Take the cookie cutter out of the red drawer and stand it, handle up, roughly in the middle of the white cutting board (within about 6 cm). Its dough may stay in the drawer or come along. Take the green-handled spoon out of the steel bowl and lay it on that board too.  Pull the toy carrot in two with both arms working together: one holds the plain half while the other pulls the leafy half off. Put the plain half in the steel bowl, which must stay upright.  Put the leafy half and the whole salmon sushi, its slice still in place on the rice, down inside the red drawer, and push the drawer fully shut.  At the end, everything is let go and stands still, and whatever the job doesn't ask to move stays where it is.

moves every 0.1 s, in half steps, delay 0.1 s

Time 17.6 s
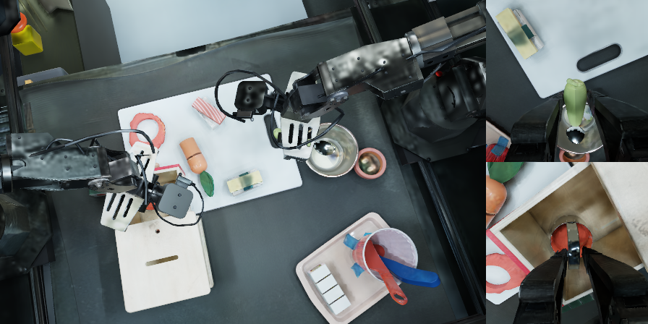C577 R454675273508600495468498405012 L519667301483598499520505598023

R501482498500500500493 L443514525493540481500
R502462499500500500495 L443514525491538479500
R502436499501500498495 L443514525491540479500
R504420499501500496504 L445516526491540479500
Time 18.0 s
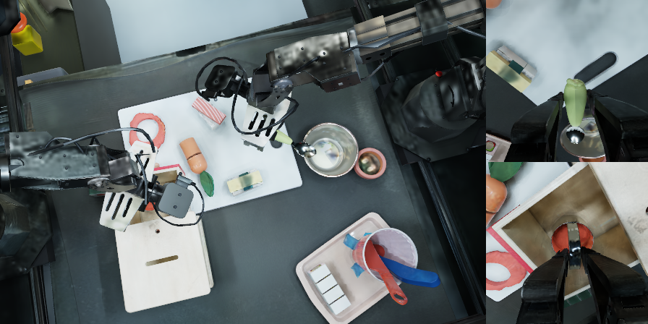C577 R454671273507600495468497405012 L510672306497600497544504590023

R504414501 L452522522491540481500
R502412499 L457528519491540481500
R502418501 L470538512494530486500
R502430501 L479542507496518493500
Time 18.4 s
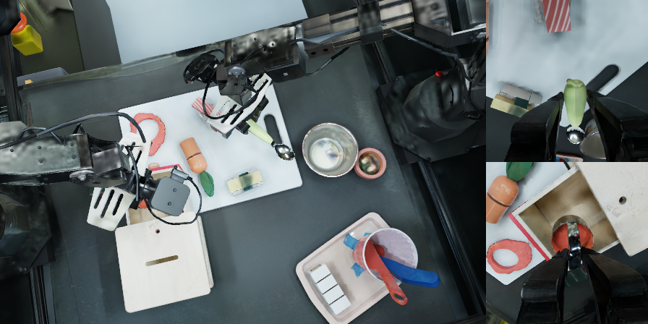C577 R454657273507600495468497405012 L503679310510599492564500577023

R500444500 L487538501499510498500
R502452501 L488528499500508500500
R502458499 L488518499499506502500
R502470501 L490508499
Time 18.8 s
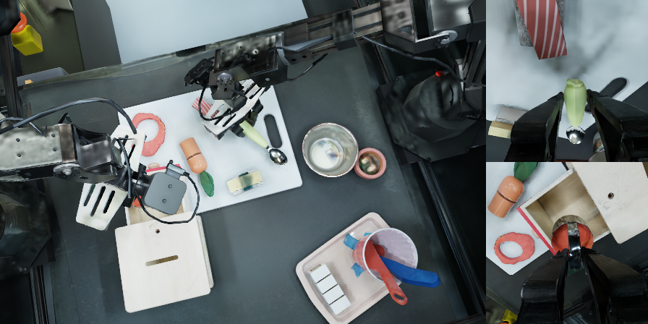C577 R454650273507600495468497405012 L502687310513599491567498574023

R500480500 L489502501
R500488500 L493504502
R502488501 L492504500
R502490501 L496506499
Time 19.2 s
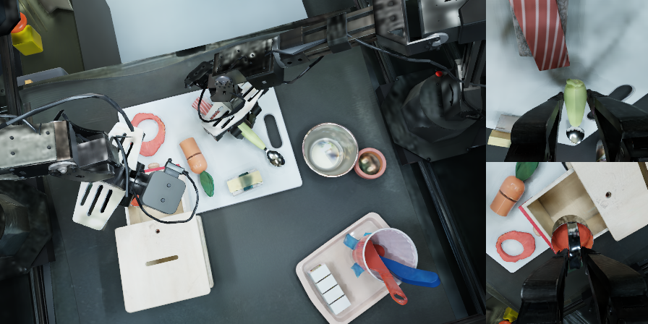C577 R454649273507600495468497405012 L501689310512599491568499573023

R502490501
R500492500 L500502500
R501494498 L501504498
L502502501
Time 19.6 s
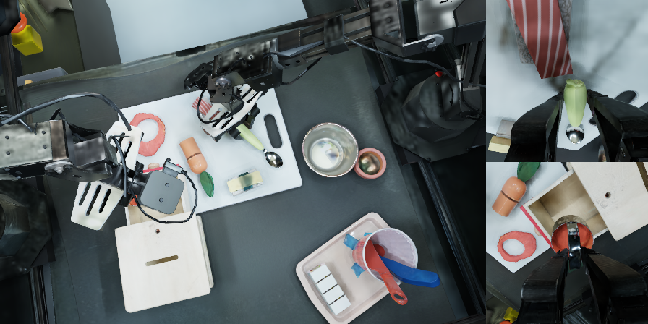C577 R454648273508600495468498405012 L501691310511599490568499573023

hold
L502496499
L502496499
L502496499500500500514
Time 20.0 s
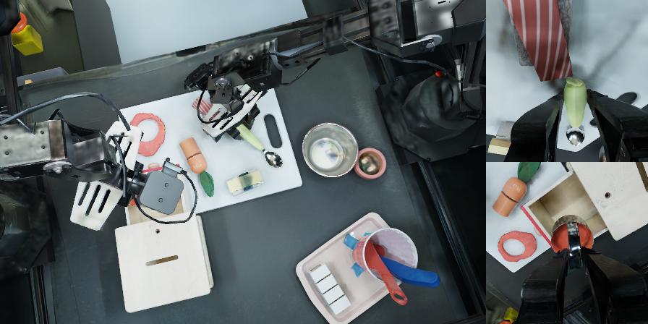C577 R454648273508600495468498405012 L501691310511599490568499573023

L502496499500500500514
L502496501500500500509
L502496501
L504498501
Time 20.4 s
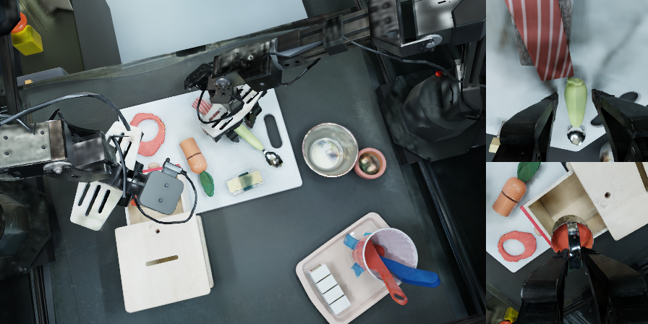C577 R454648273508600495468498405012 L501691310511599490568500573035

L502496501
L502496501
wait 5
R516500511500484500500 L500476500
R529498521500468500500 L500452500
R539504530499460502500 L498430508
R540508536499456502500 L491418518498504506500
R541508539499454502500 L487432544496510507521
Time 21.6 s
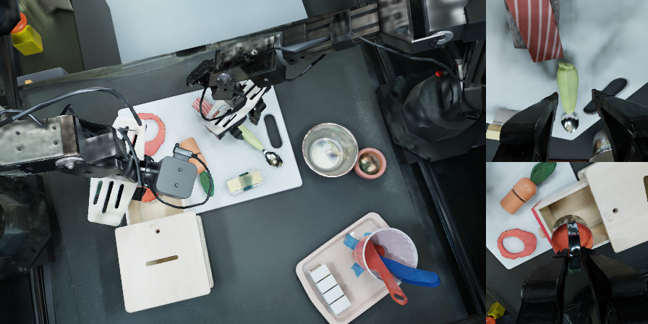C577 R460647276509600497489498401012 L503684311514599490568498573035

R542506541501454502500 L488450563494516507521
R542506541501454502500 L488464578491520508512
R540506541499454502500 L490470580491518508500
R540504543499454502500 L490472578491518508500
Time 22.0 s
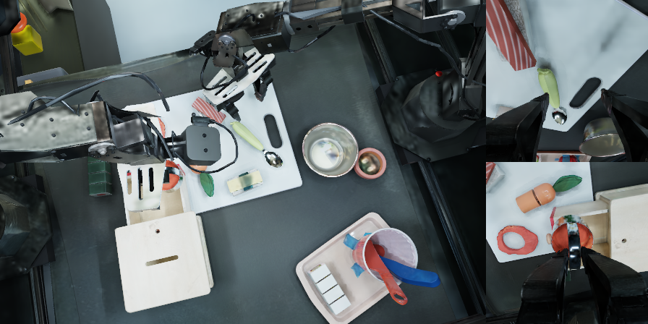C577 R468647281509600500518498402012 L504679323512598485575501566055

R540506543499454502500 L493474577494516507500
R540504541501456502500 L490472578494516507500
R538504542501456502500 L490474578494518507500
R538506542501456502500 L492476581493518509500
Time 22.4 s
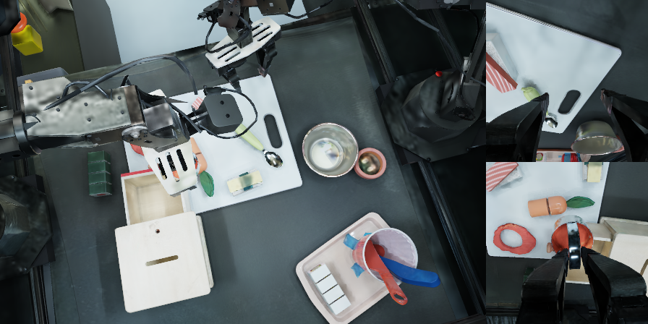C577 R475647286508600503545499411012 L505676337509598480582504557055

R538506542500454500500 L492480581494516507500
R534508541500454500500 L492482581492516506500
R534512541501454502500 L492484581493516504500
R531516538501454502500 L492488564493514504500
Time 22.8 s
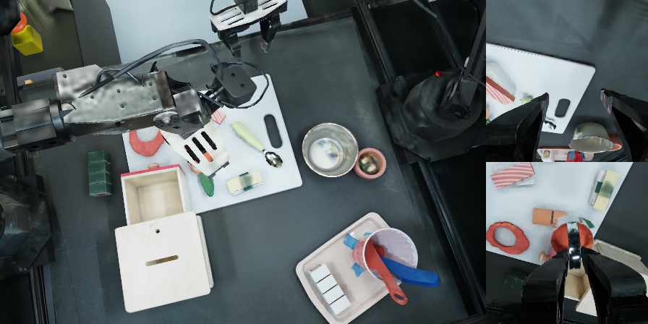C577 R482648291507600505568498427012 L505674351505597475587508548055

R527522537501454502500 L491492547495510503500
R524530532501454502500 L488494521
R520534531502454501500 L487494509
R517542528502454501500 L487496502
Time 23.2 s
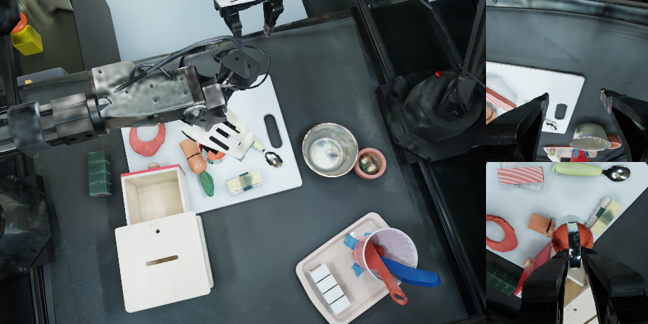C577 R488652295505600507586499450012 L506673357504596473590508543055

R515544527502456501500 L487498502
R512548524501456502500 L487498502
R510548524502454501500 L487498502
R506554523502470501500 L491498502
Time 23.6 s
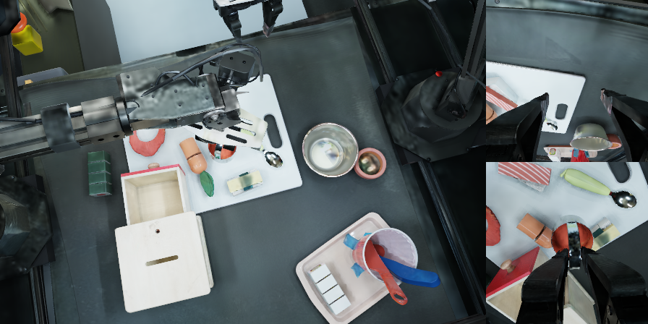C577 R491660297502600508597500476012 L505673357503596473590509544055

R501554519502486501500 L494498500
R496554515 L496498501
R490550512
R488546511
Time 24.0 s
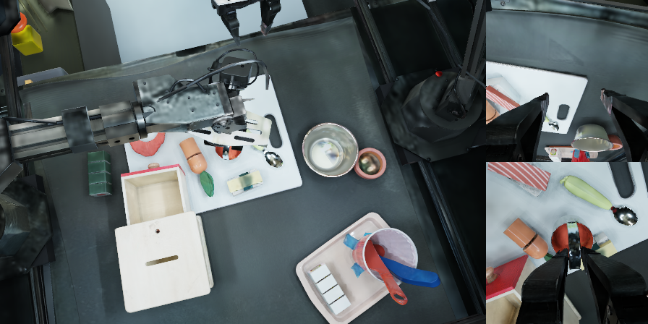C577 R493668298503600509598499481012 L504672357503596473589510544055

R487532511
R486528513
R487526511
R485526510
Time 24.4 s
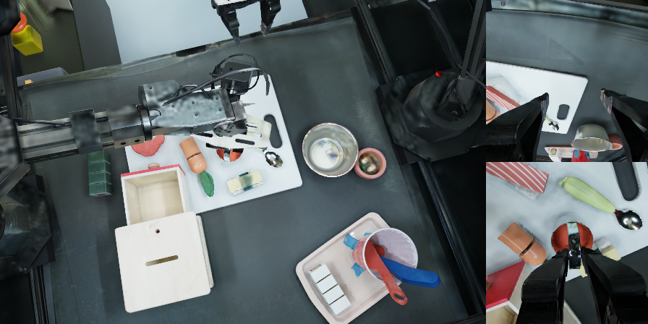C577 R493671298503600509598499481012 L504672357503596473589510544055

R485526510
R487526511
R487526511
R485522510
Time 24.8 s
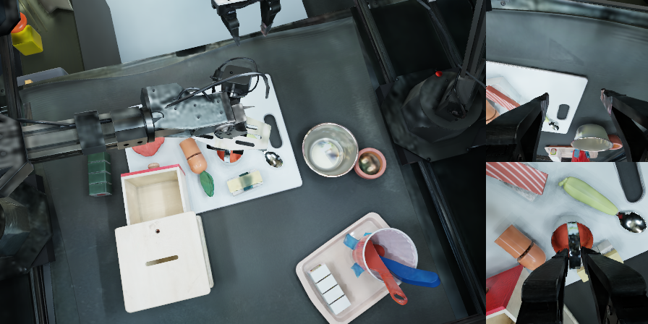C577 R493674298503600509598499481012 L504672357503596473589510544055

R485514510
R485510510
R487510511
R485510510501496504520
